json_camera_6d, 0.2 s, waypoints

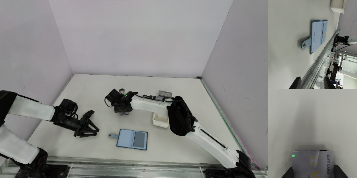R -69 114 850, -7 14 99, 99 -8 8, 53. L -195 218 664, 87 42 26, 49 -64 -59, 33. Camera 664, 2 -76 -65
{"right": {"position": [-0.069, 0.114, 0.850], "rotation": [-0.089, -0.987, 0.135, 0.993, -0.078, 0.083], "gripper": 0.053}, "left": {"position": [-0.195, 0.218, 0.664], "rotation": [0.081, -0.640, 0.764, 0.487, -0.644, -0.591], "gripper": 0.033}}

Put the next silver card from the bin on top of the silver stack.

{"right": {"position": [-0.071, 0.109, 0.847], "rotation": [-0.070, -0.990, 0.125, 0.995, -0.060, 0.085], "gripper": 0.050}, "left": {"position": [-0.195, 0.218, 0.664], "rotation": [0.082, -0.641, 0.763, 0.487, -0.643, -0.592], "gripper": 0.034}}
